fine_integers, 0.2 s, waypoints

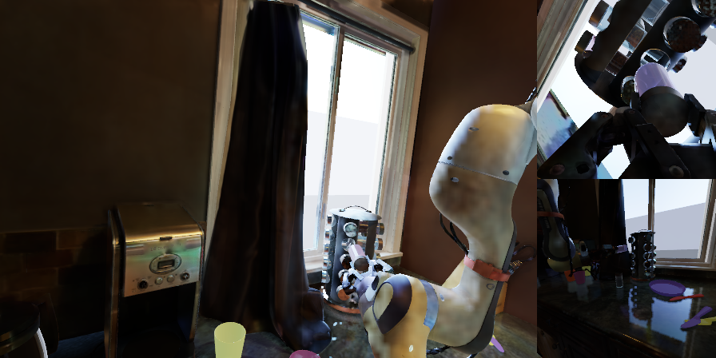R 540 -42 231, 80 -58 17, 57 63 -53, 44. Camera 52 587 523, 86 -51 -9, -50 -86 8
53976,-4196,23056,431,14698,-9865,4407

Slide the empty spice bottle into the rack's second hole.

56430,-4209,23234,500,14269,-9395,399
